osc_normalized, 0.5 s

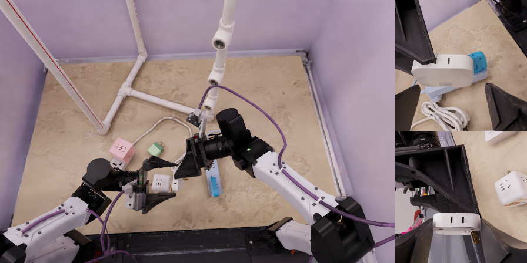R 195 -11 198, -8 94 -32, 51 -24 -83, 56. L 172 14 171, -10 -99 -5, -86 11 -49, 84. Camera -9 -49 909, 41 -2 -91, -5 -100 0

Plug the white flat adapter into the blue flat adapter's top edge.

[-0.004, -0.005, 0.002, -0.002, 0.001, -0.003, 0.04, 0.001, 0.013, -0.029, 0.015, 0.008, 0.015, -0.92]
